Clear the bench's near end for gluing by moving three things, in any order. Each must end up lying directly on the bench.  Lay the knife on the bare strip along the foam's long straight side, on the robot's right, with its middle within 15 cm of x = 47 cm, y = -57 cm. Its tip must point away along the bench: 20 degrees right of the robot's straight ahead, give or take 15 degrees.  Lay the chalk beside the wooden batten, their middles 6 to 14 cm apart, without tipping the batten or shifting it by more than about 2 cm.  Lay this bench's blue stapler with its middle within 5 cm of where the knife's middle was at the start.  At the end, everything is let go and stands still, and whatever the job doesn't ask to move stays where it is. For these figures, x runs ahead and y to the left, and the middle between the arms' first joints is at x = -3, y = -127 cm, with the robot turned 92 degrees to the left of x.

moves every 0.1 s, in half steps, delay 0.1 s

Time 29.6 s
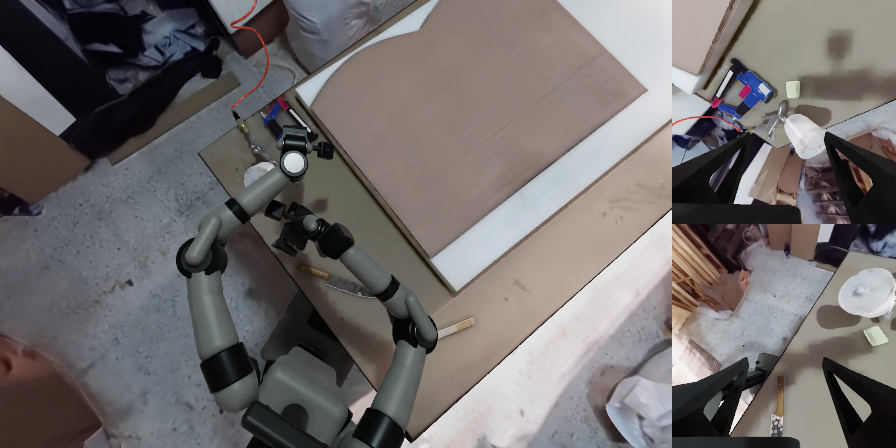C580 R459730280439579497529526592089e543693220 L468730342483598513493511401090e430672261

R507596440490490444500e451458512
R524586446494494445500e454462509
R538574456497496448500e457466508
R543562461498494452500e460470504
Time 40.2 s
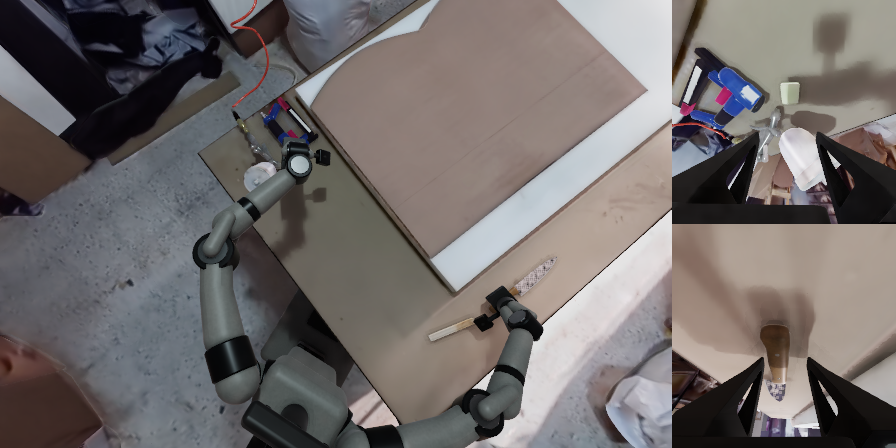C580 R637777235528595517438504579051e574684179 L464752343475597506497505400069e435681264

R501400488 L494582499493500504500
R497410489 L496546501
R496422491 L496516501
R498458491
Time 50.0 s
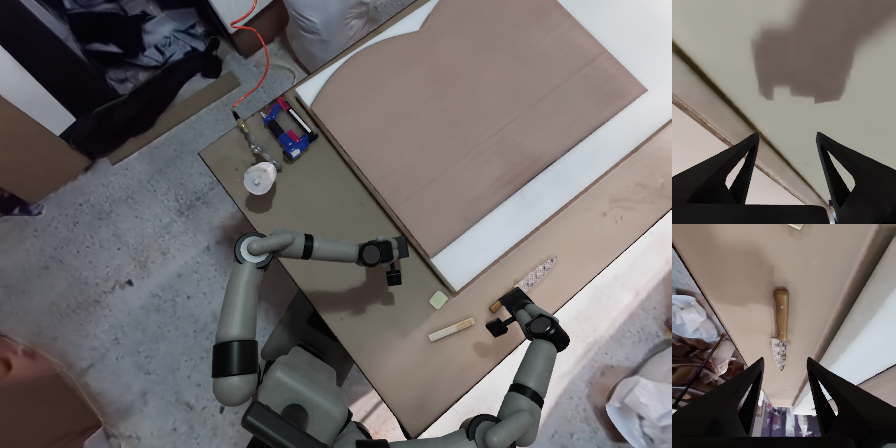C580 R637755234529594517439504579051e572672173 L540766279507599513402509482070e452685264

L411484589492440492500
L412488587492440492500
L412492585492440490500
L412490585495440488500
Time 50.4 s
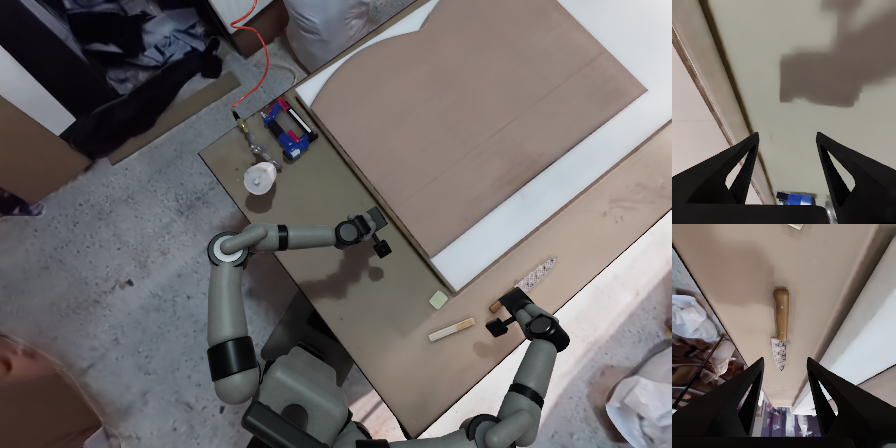C580 R637755234529594517439504579051e572672173 L524763297508599512419513443070e439683264

L412492585497440489500
L412492585497440489500
L412494585497440489500
L407496588499438489500
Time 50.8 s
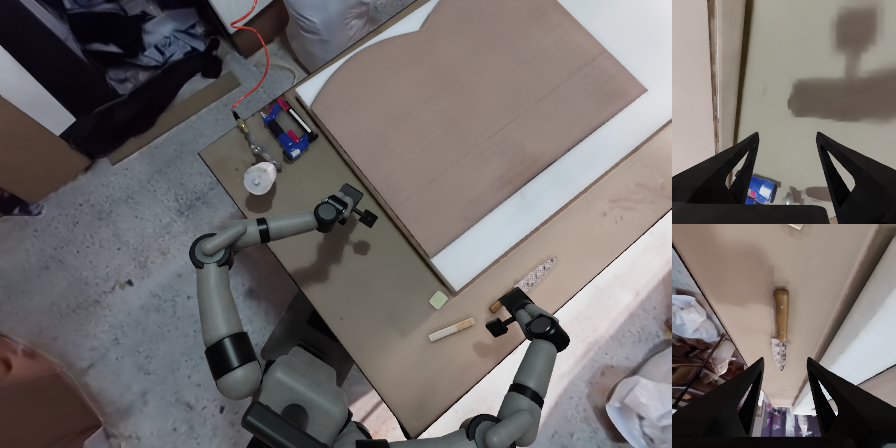C580 R637755234529594517439504579051e572672173 L508761313511599513450517415070e430684264

L408500586499438489500
L411500582501440490500
L410502584502440490500
L410504584502440490500
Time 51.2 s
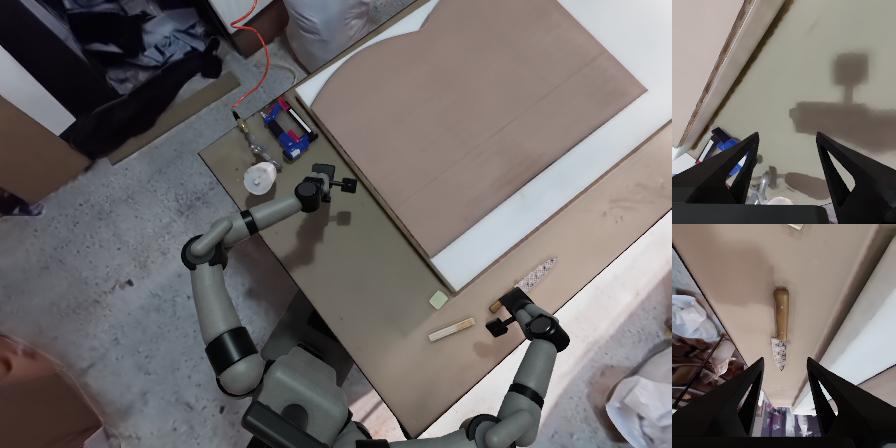C580 R637755234529594517439504579051e572672173 L490760331512597519491520403070e426686263

L408506584502440490500
L411508582504440491500
L418510578504444491500
L426514572504446491500
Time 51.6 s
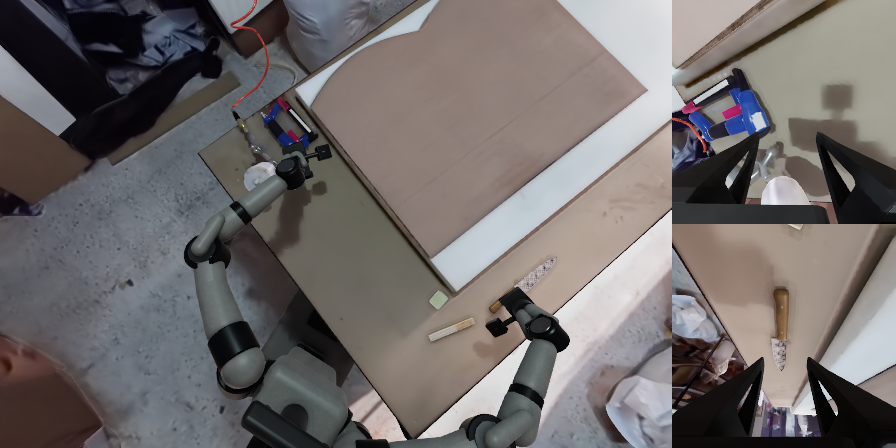C580 R637755234529594517439504579051e572672173 L471759349508596528533524409070e426690265

L440514559504456493500
L453512546503466495500
L481508524500484498500
L498502508
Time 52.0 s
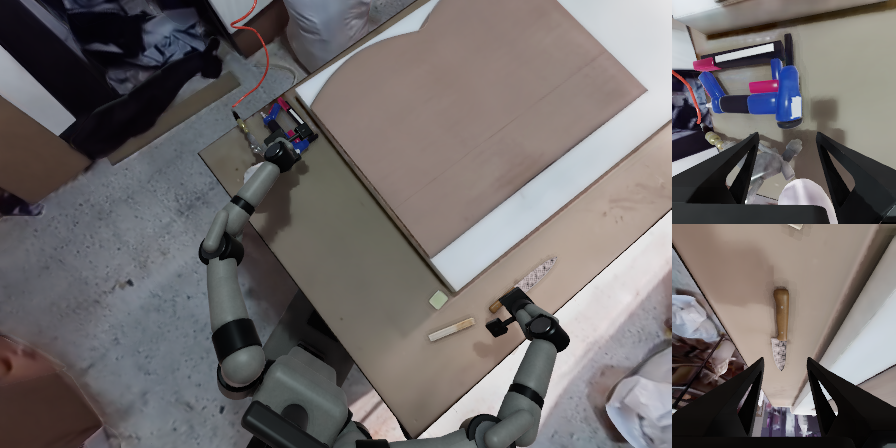C580 R637755234529594517439504579051e572672173 L459761361503595532559524423070e432695267

L506498501
L506496501
L501496502
L501496502
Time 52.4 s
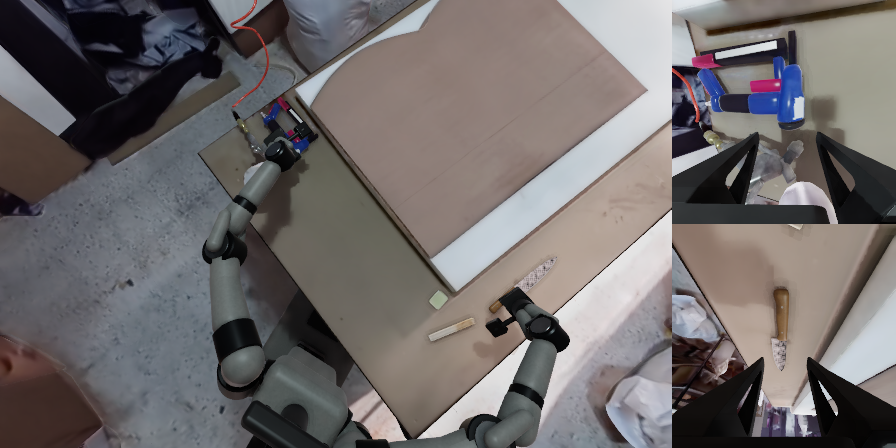C580 R637755234529594517439504579051e572672173 L459762361503595532559524423070e434695268

hold
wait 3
L496522501502498500500
L493544502
L494558500
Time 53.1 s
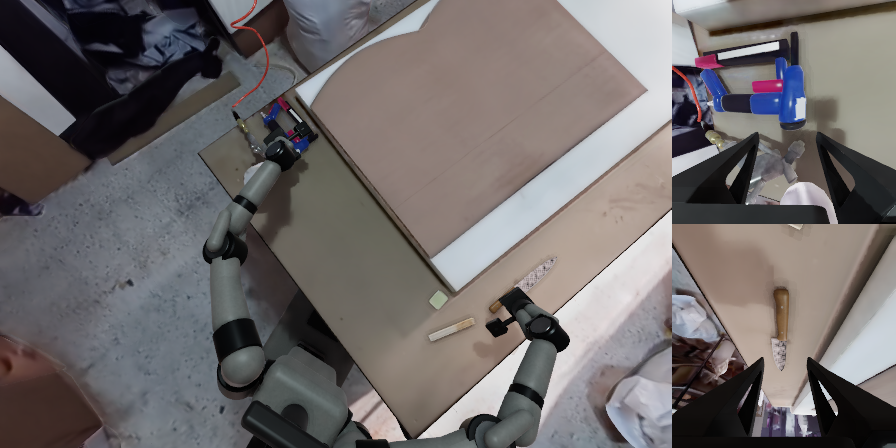C580 R637755234529594517439504579051e572672173 L458763362502594533560525424070e434696268

L496560499
L499542506
L502532507
L505530505
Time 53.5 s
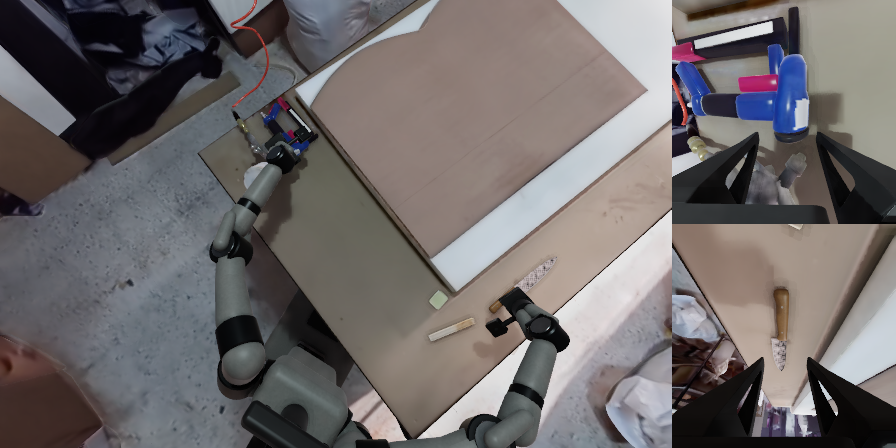C580 R637755234529594517439504579051e572672173 L457772362502595532560525424070e436700268

L503530505
L500520500500500500460
L500512498500500500460
L500506498500500500460
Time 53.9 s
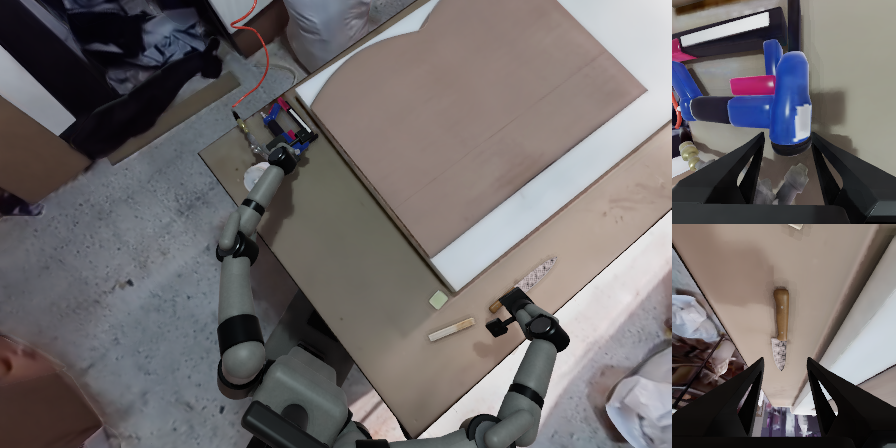C580 R637755234529594517439504579051e572672173 L458776363502595532560525424052e439702268

L500504500500500500460
L500502500500500500460
L500502500500500500460
hold
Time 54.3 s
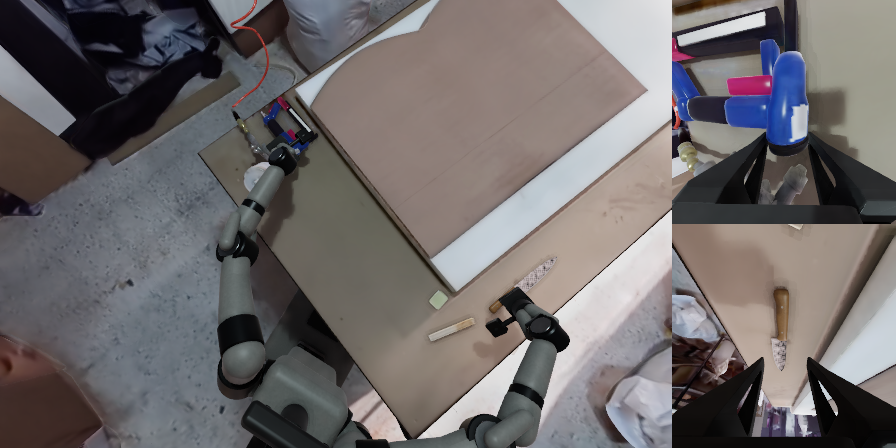C580 R637755234529594517439504579051e572672173 L458776363502595532560525424048e439703268

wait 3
L505502495
L508500492
L511500488500502500490
L519498484
L522498479500504500490
L522498477
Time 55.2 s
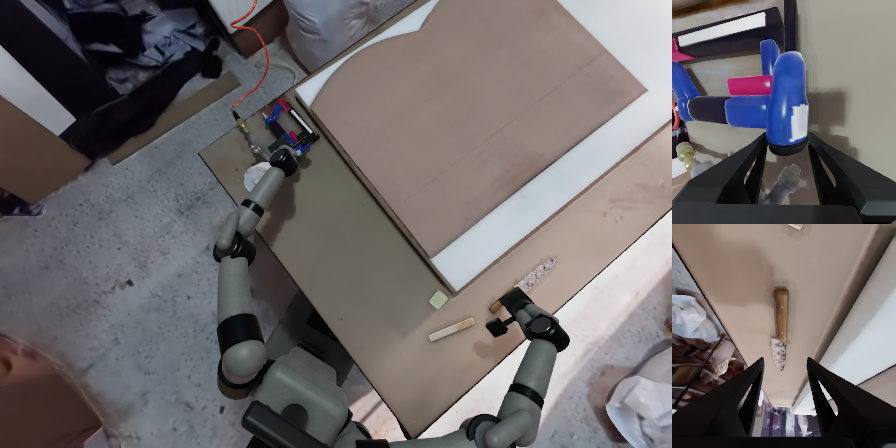C580 R637755234529594517439504579051e572672173 L460776361502594533559525424048e437703268

L525496473500504500490
L526496470500504500490
L530496462499506498490
L534496457498508500490
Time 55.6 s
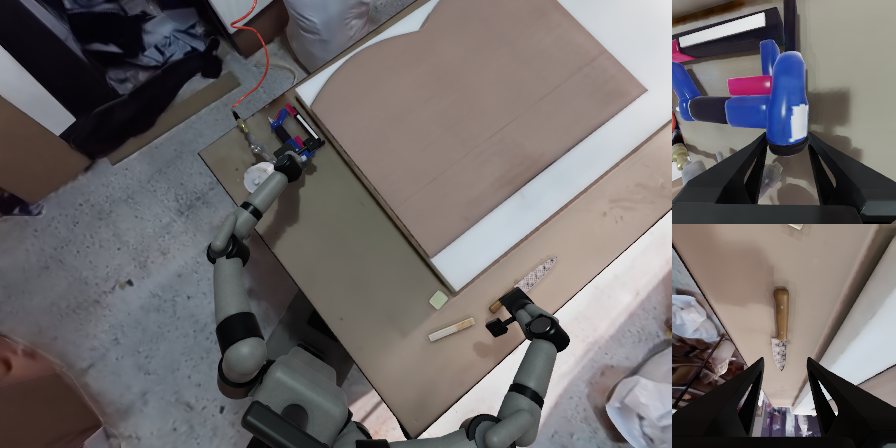C580 R637755234529594517439504579051e572672173 L465776356503594533557526422048e432704267

L536498449498508500490
L539496446498508500490
L537498443498508500490
L533498442500508500490
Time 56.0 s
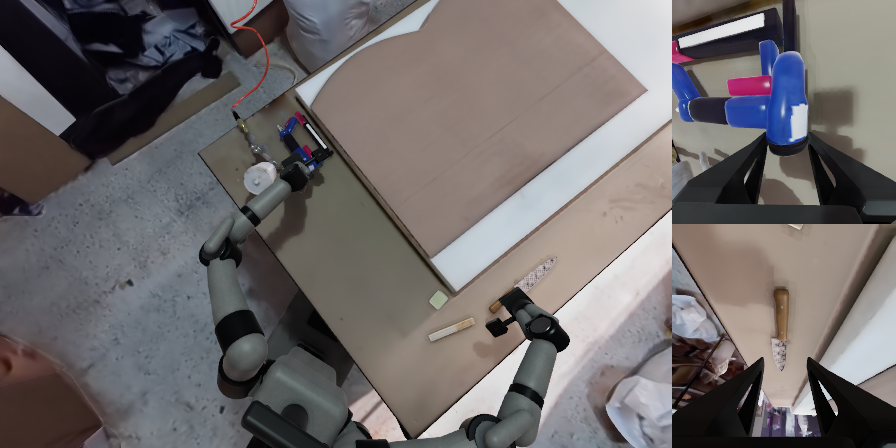C580 R637755234529594517439504579051e572672173 L472776346505594533553525419048e427705266

L530498440500508498490
L523498442498506500490
L509498463
L504498468
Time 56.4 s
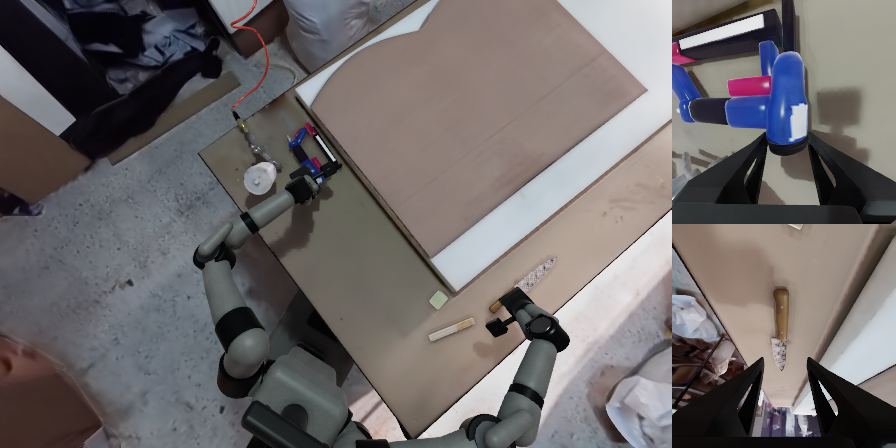C580 R637755234529594517439504579051e572672173 L478776336506594533549526417048e423708264

L503498464498502500490
L504498462e481486495
L502498469498504500490e484482496
L499498479
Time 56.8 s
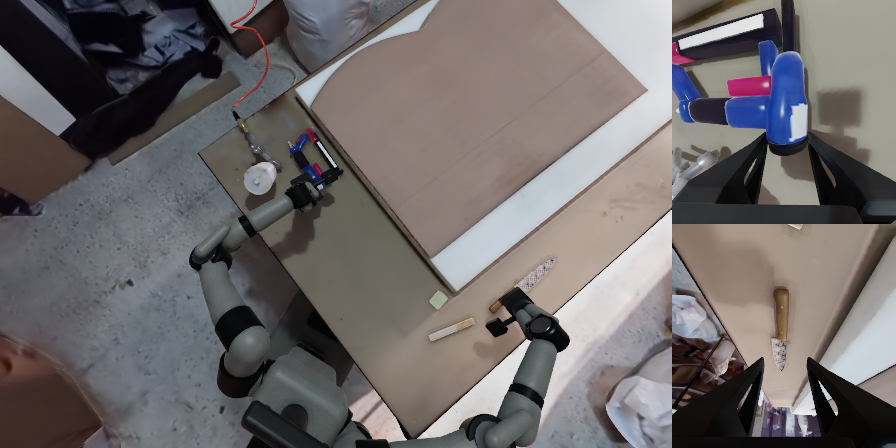C580 R637755234529594517439504579051e572672173 L479776330507594533549525417048e420708263

L498496483
L499498481
L497500479
L497500481
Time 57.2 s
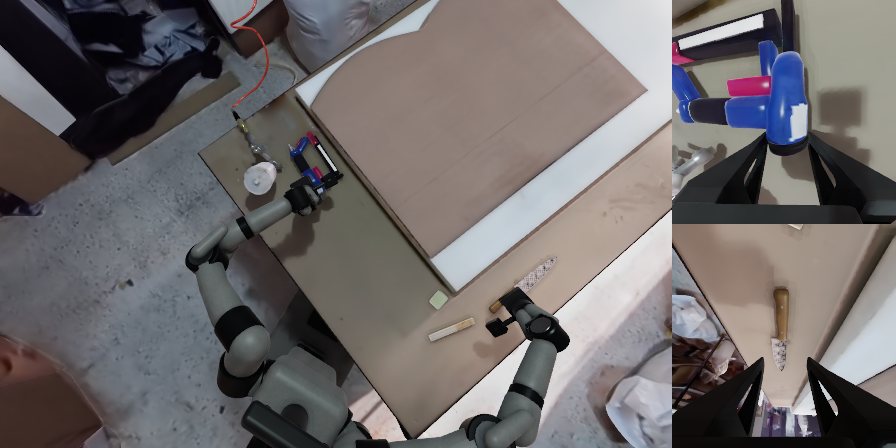C580 R637755234529594517439504579051e572672173 L479776327507594533548525416048e419707263

L495500480e488486497
L494500484e492484498
L492500490
L495498495
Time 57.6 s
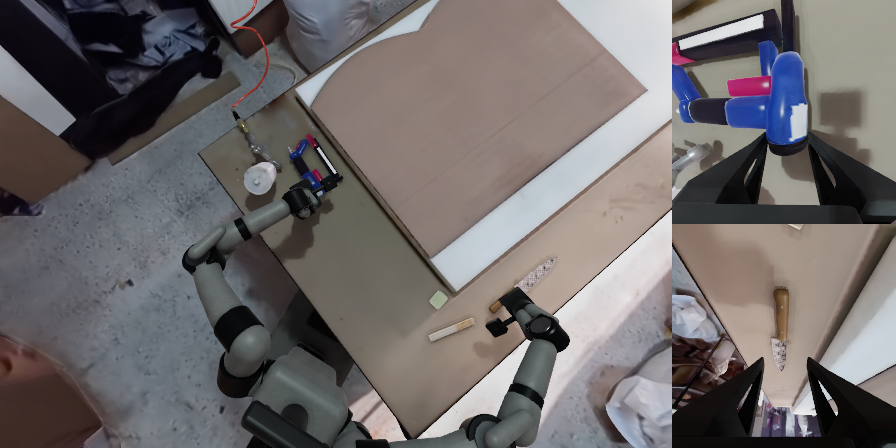C580 R637755234529594517439504579051e572672173 L478776325507594533548525416048e417706262

L495500495
L495500495
L496500493
L497500495
L499500496
hold
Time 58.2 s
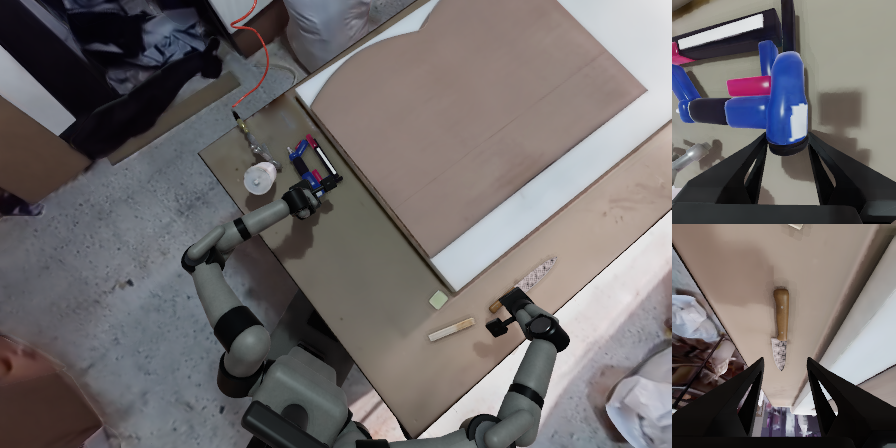C580 R637755234529594517439504579051e572672173 L478776325508594532548525416048e417706262

hold
L500500498500500500514
L500498498500500500513
L500498498500500500512
hold
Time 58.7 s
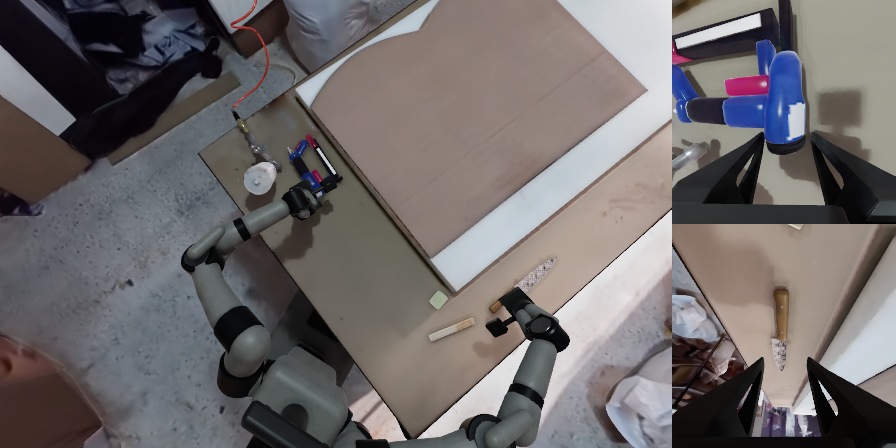C580 R637755234529594517439504579051e572672173 L478776324508595532548524416058e417706262

L499500504
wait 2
L499478498
L498456493
L498444491500504500500
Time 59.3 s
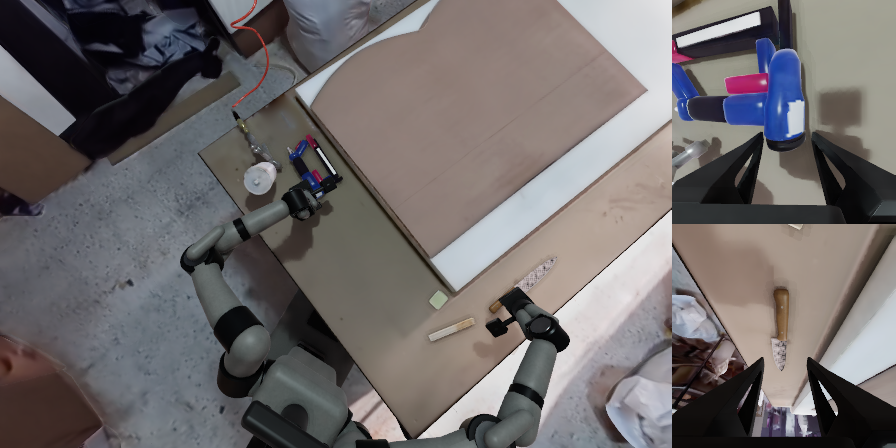C580 R637755234529594517439504579051e572672173 L478775323507595531548524416059e416704262

L499442498500508500500
L499460496496514501500
L498470500498518501500
L500480502496528501500e494442490
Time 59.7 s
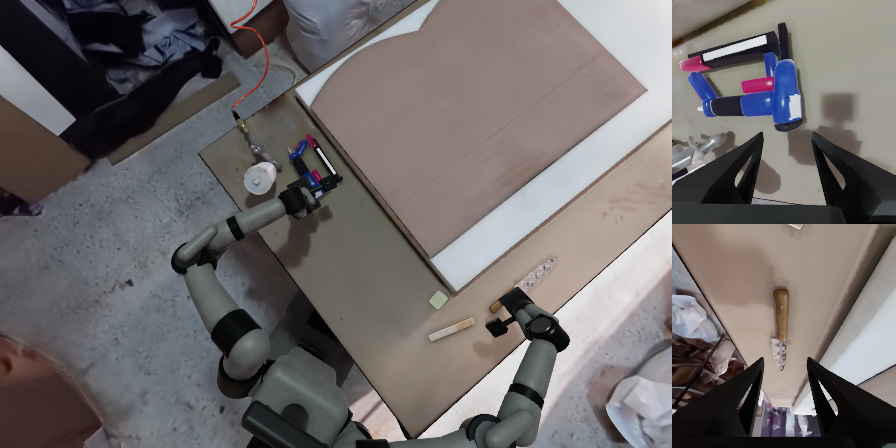C580 R637755234529594517439504579051e572672173 L478765322509595529542523412059e414697261

L502478507496536501500e497438489
L499472518495542505519
L500470525495546505519
L500480523492552506511
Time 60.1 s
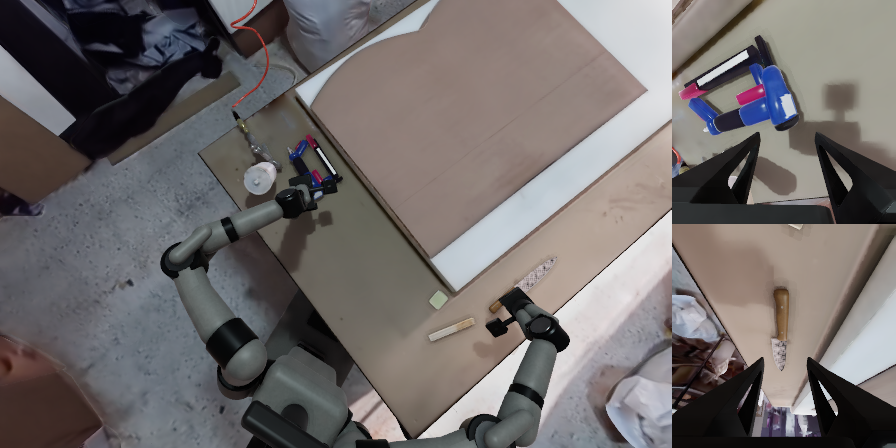C580 R637755234529594517439504579051e572672173 L479762322514597521515518403072e414687259

L498488522492554508500
L495490528494552509500
L501492529494554509500
L503500530493554511500
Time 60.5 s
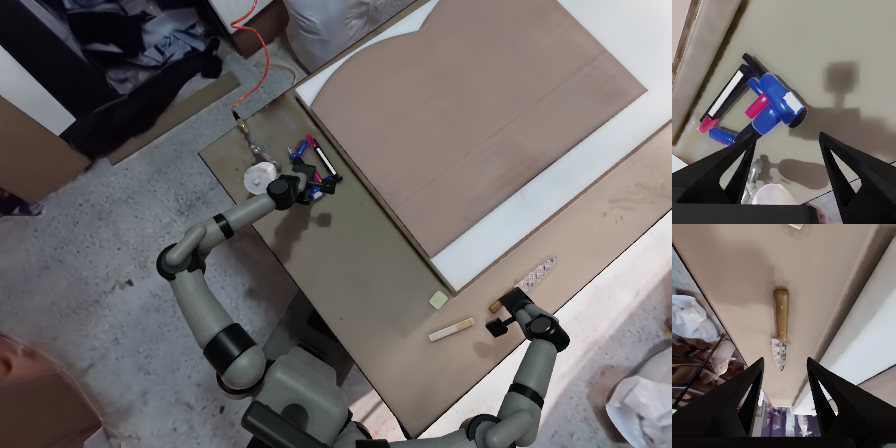C580 R637755234529594517439504579051e572672173 L478760327515598510477513403077e415683259

L505502530493554511500
L508502533495556511500
L505510530495556513500
L506514524497552514500
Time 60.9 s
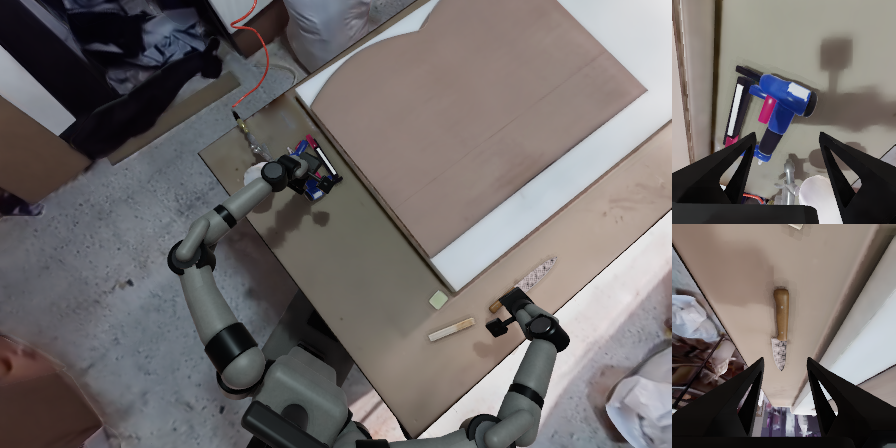C580 R637755234529594517439504579051e572672173 L478759334510600502441507420077e420686262

L508514525497550512500
L507510520498542510500
L505512514498532508500
L505510503499518504500
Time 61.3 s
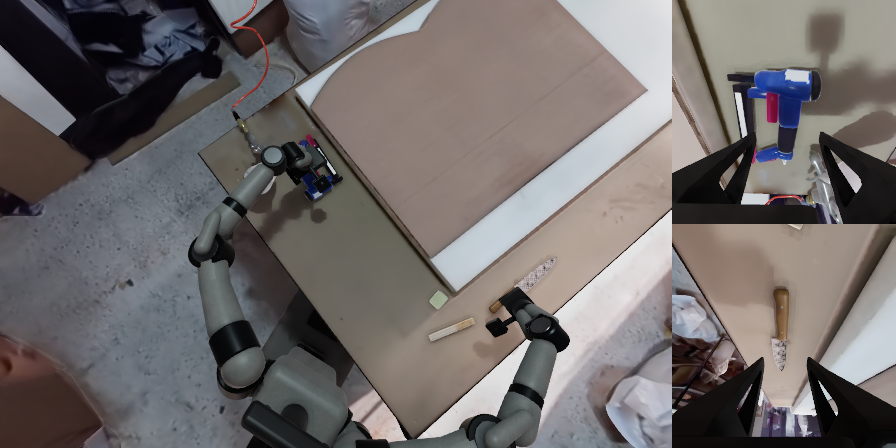C580 R637755234529594517439504579051e572672173 L478760339503600499418502442077e428691266

L502508499500506502500
L499506498
L498504500
L498504500
L498504500
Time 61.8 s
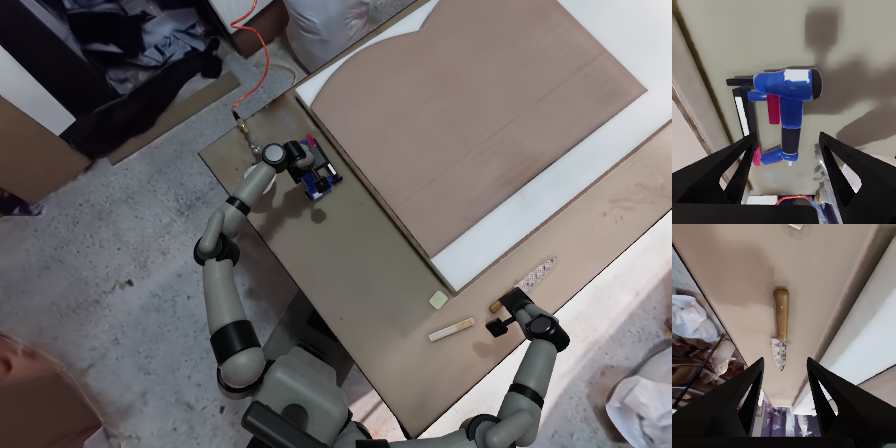C580 R637755234529594517439504579051e572672173 L479761340502600499416501446077e430692266

L500504498
hold
hold
hold
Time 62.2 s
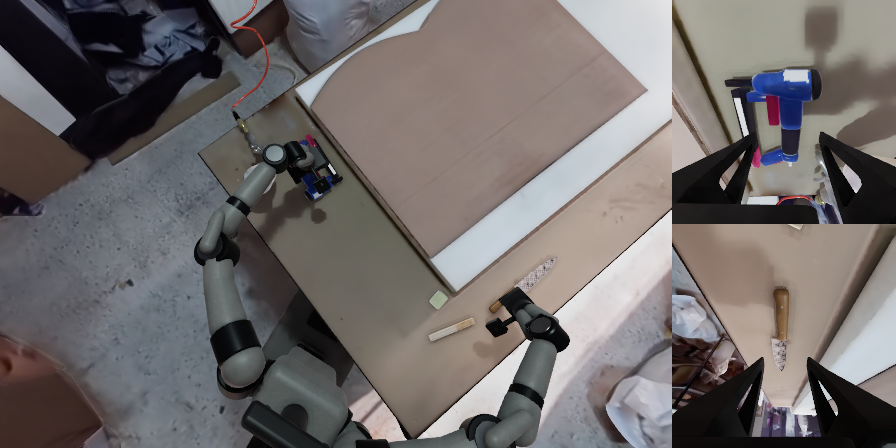C580 R637755234529594517439504579051e572672173 L479761339501600499415501447077e431693267

hold
L497524503498498500500
L497550505498496501500
L498564500
L505558497
L506540501
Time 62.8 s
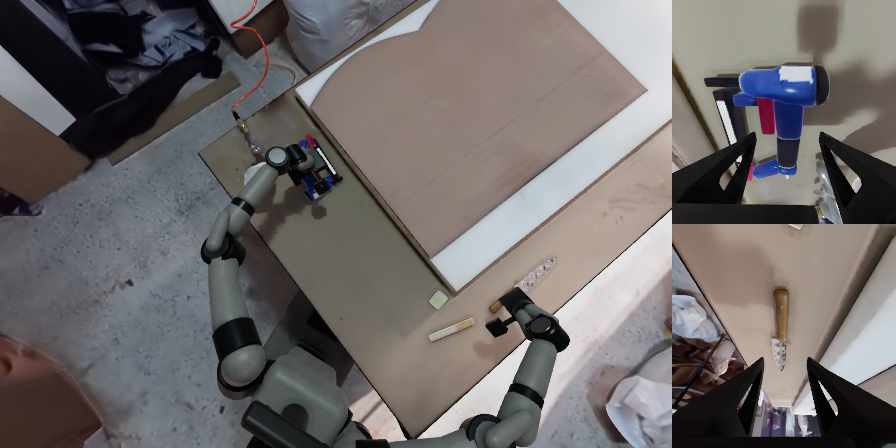C580 R637755234529594517439504579051e572672173 L478770340500600497416498445077e433697267

L504530501
L504528499
L504528501
L504516501500498498460
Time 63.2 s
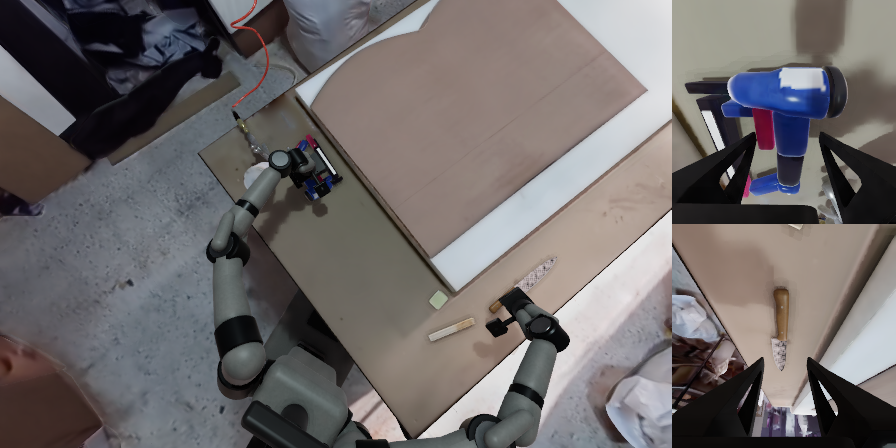C580 R637755234529594517439504579051e572672173 L478776340500600497416498445077e434700267

L504506499500498498460
L500500498500500498460
L502500500500500498460
L502500500500500500460e504492501
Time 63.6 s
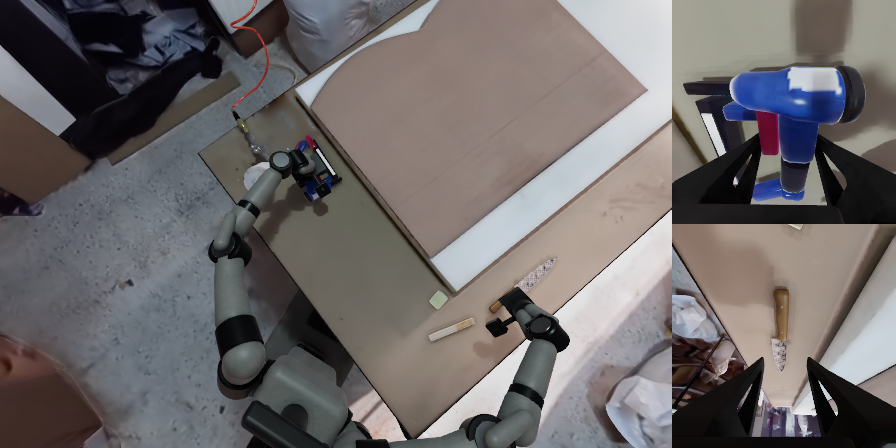C580 R637755234529594517439504579051e572672173 L479778340501600498416499445060e435701268

L500500500500500500460
L498482500
L500462500
L502444500
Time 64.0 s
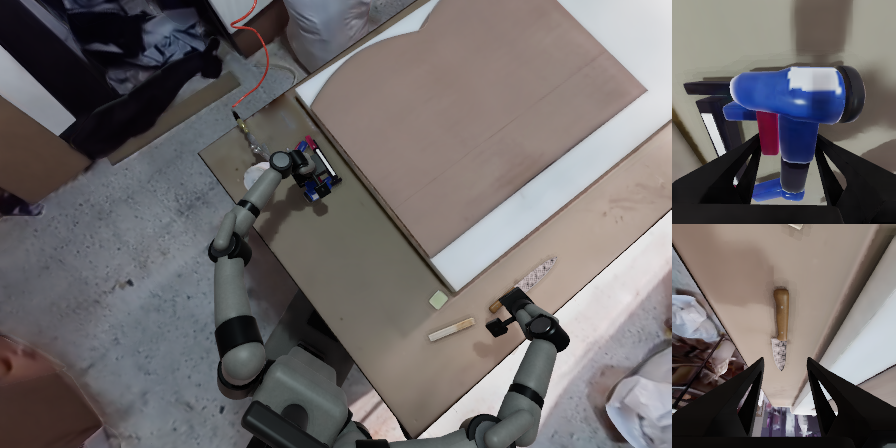C580 R637755234529594517439504579051e572672173 L478778339500600497416499445061e435700267

L504426509
L508414518505498495490
L513410522508498494490
L513434516507500496490
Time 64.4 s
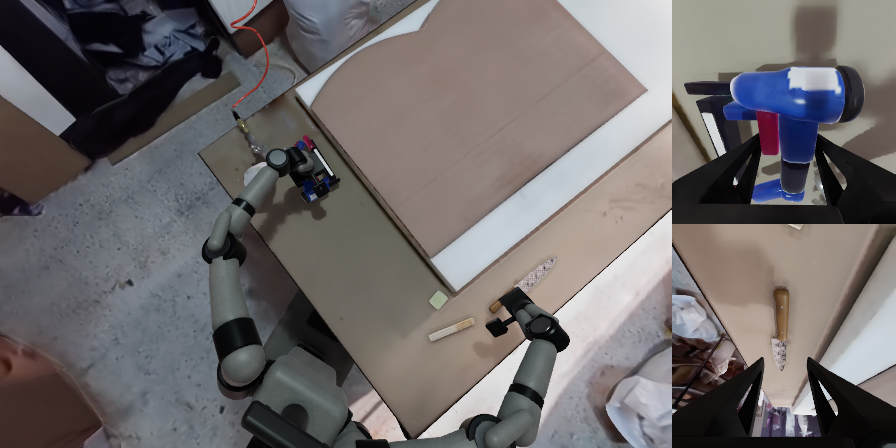C580 R637755234529594517439504579051e572672173 L477770338499600494417496445061e433696267

L512458511507502498490
L508474508
L508472510
L509470513
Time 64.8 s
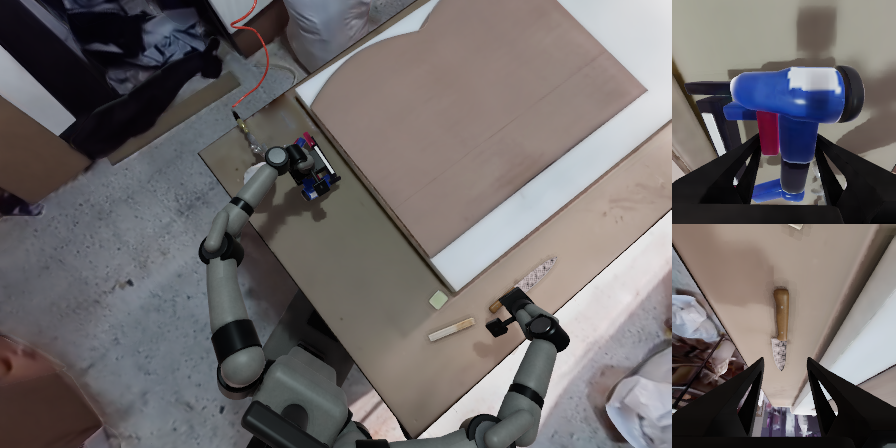C580 R637755234529594517439504579051e572672173 L477767338499600495416497446061e432694267

L509470513
L510474511
L506482508
L503492505
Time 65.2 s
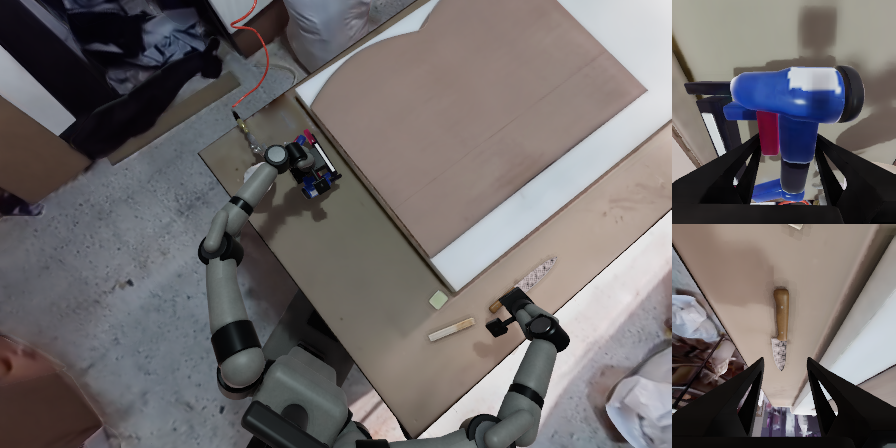C580 R637755234529594517439504579051e572672173 L478764339500600497416498446061e432693267

hold
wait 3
L503500482500512500490
L507500463500524500490
L513500433498542500490
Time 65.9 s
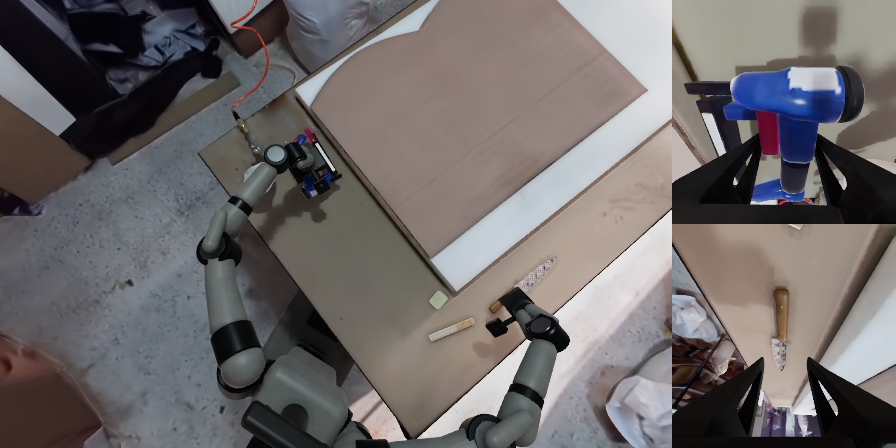C580 R637755234529594517439504579051e572672173 L479764338500600498414499449061e430692266

L515500419500550500490
L515500411500554500490
L513502408500554500490
L510504405500554500490
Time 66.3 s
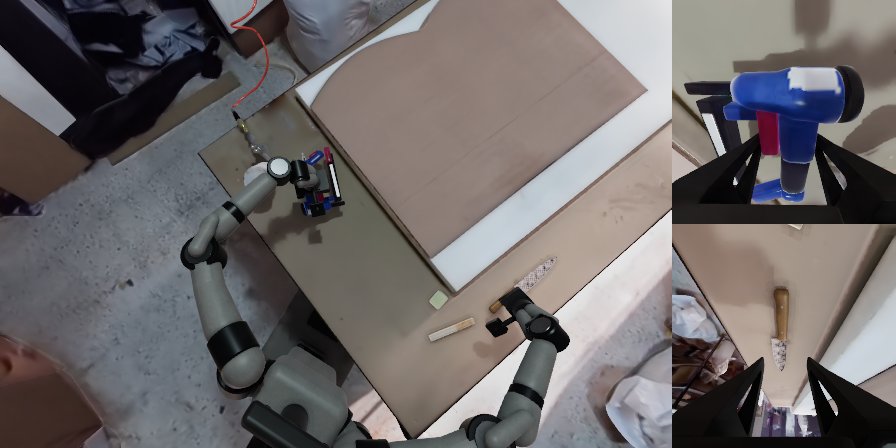C580 R637755234529594517439504579051e572672173 L483763321500600497402500482061e423689263

L509506401502554500490
L510510395502552500490
L514510390500554502490
L515512384500554502490
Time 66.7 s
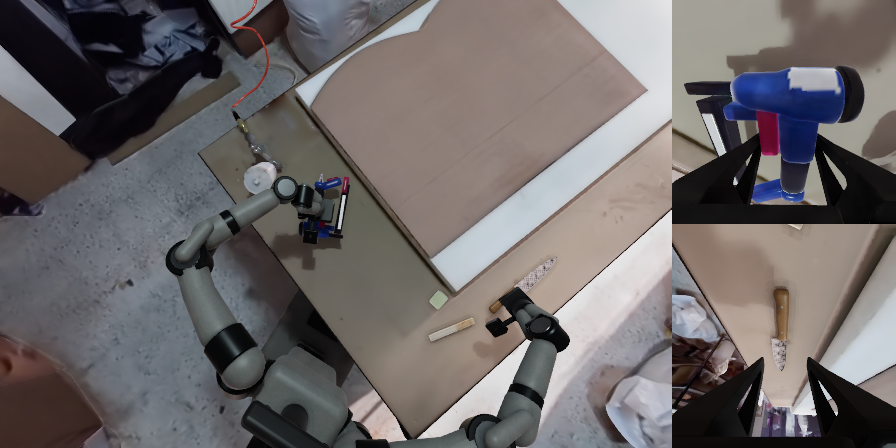C580 R637755234529594517439504579051e572672173 L486764301500600497402501520061e417685260

L516514382500554500490
L513516375500556500490
L514518372500556502490
L515520368498554501490
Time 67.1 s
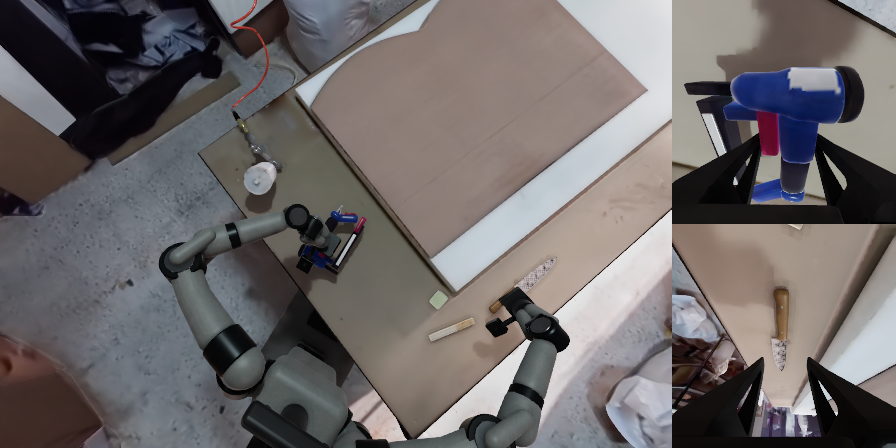C580 R637755234529594517439504579051e572672173 L490766277500600498417500555061e415684258

L518520364498554500490
L514534388498546500490e518520509
L512550404496536501490e523532514
L503554449498520501490
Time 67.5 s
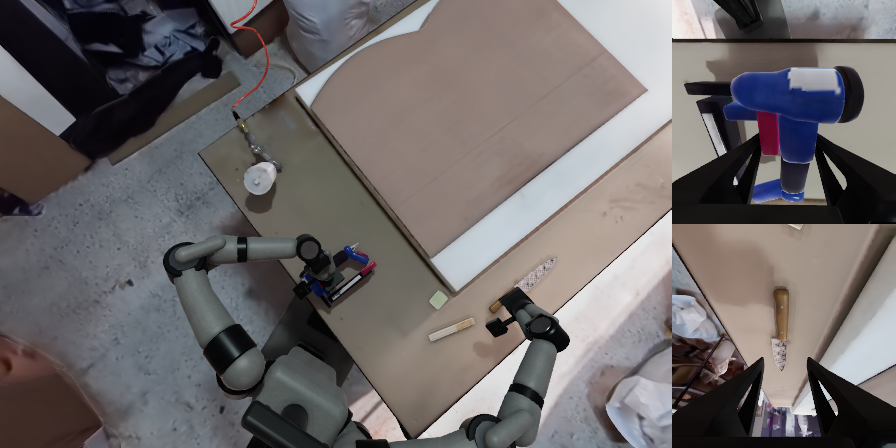C580 R637755234529594517439504579051e572672173 L493770255499600499439500579061e416686259

L503550474498508501490
L498534483
L498520483
L500510485
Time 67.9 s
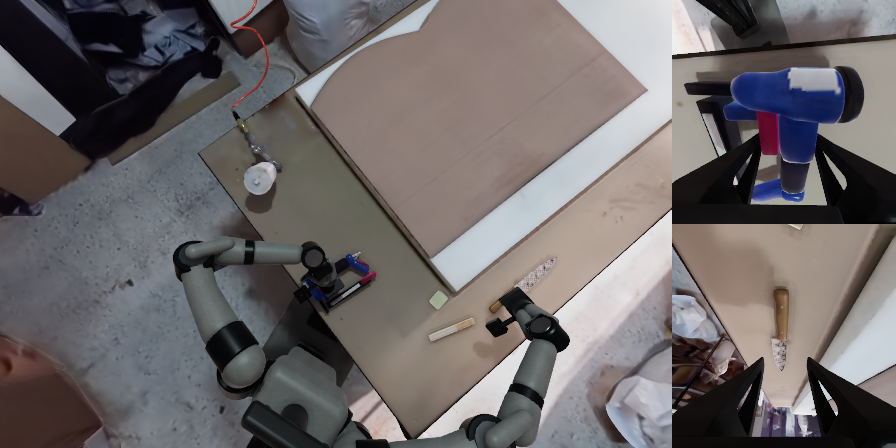C580 R637755234529594517439504579051e572672173 L493776252498600499443500582061e418690260

L500508485
L499508487
L499508489
L498506491
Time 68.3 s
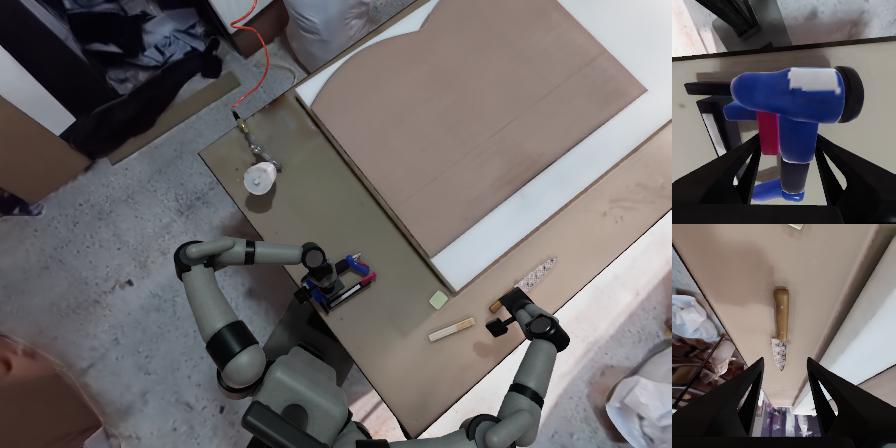C580 R637755234529594517439504579051e572672173 L493777251498600498444500583061e418691260

L499502496
hold
hold
hold
L500500500500502500518
